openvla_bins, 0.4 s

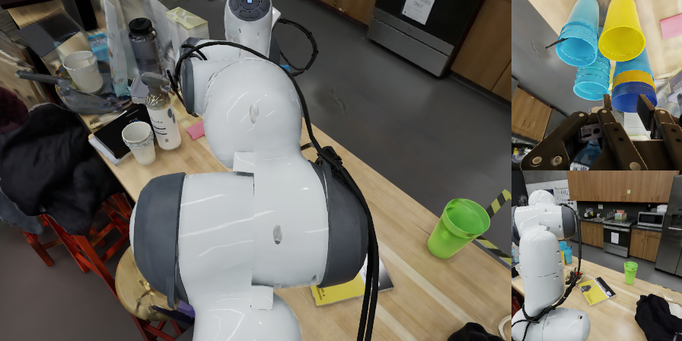R -27 -263 915, -5 3 100, -98 21 -5, 35. Camera 821, 0 -63 -78

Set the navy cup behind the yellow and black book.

76 105 164 127 112 109 99
